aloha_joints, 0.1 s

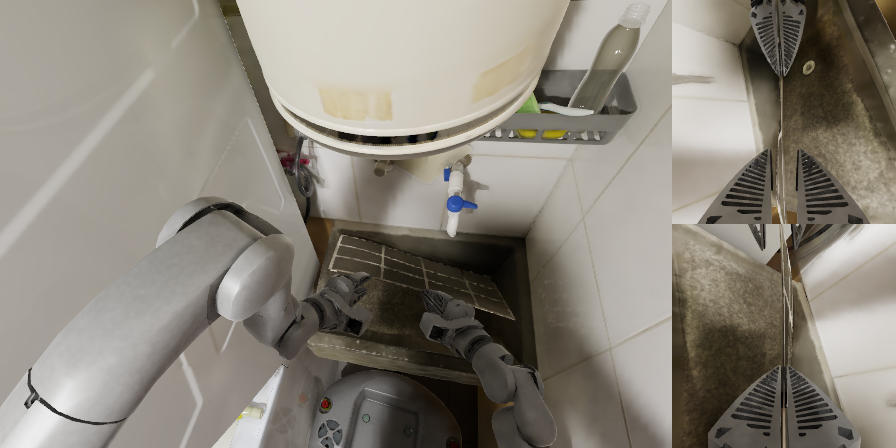R joints -74 -8 -6 -85 -57 13 37, 574 -63 66, 65 48 -59, 73 -16 66, 3. L joints -36 -21 -175 -113 -90 -14 52, 540 99 131, 66 -24 -71, -69 17 -70, 33. Camera 196 -46 978, 50 27 -83, 28 -95 -14
[-0.630, -0.364, -3.054, -1.967, -1.579, -0.236, 0.904, 0.28, -1.298, -0.134, -0.107, -1.483, -0.994, 0.224, 0.642, 0.03]

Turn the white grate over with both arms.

[-0.615, -0.366, -3.055, -1.962, -1.581, -0.229, 0.913, 0.28, -1.295, -0.134, -0.106, -1.470, -0.994, 0.229, 0.639, 0.00]
